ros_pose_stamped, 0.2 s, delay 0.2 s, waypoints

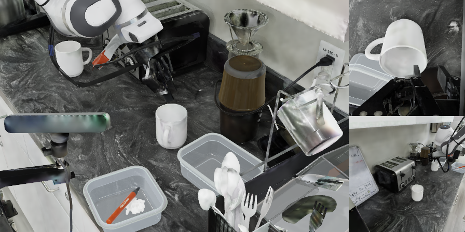R 625 -262 122, 29 -33 -90, 75 66 0, 31. Camera 91 -1063 761, 45 66 -59, 83 -56 0
pose: {position: {x: 0.6251, y: -0.2618, z: 0.1224}, orientation: {x: 0.403, y: 0.888, z: -0.093, w: 0.203}}
gripper: {position: 0.0309}

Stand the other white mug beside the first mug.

pose: {position: {x: 0.6338, y: -0.2764, z: 0.0789}, orientation: {x: 0.403, y: 0.887, z: -0.094, w: 0.203}}
gripper: {position: 0.0306}
